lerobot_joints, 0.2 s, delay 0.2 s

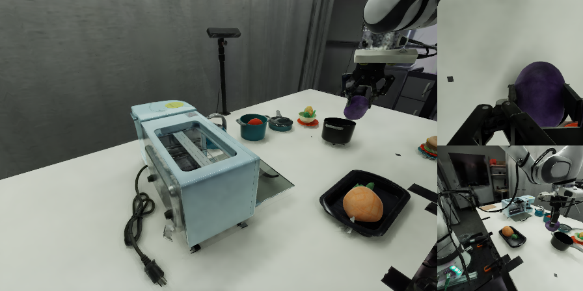R joints 4 14 -26 -114 6 127 35, 555 -209 197, -2 -2 -100, 85 52 -2, 52. Camera 272 563 457, 70 -49 -52, -59 -81 -3
{"j1.pos": 4.1, "j2.pos": 13.9, "j3.pos": -25.7, "j4.pos": -114.4, "j5.pos": 6.0, "j6.pos": 127.1, "j7.pos": 34.6, "grip.pos": 62}

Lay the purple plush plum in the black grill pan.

{"j1.pos": 7.8, "j2.pos": 1.4, "j3.pos": -25.9, "j4.pos": -131.4, "j5.pos": 1.0, "j6.pos": 133.5, "j7.pos": 50.1, "grip.pos": 14}
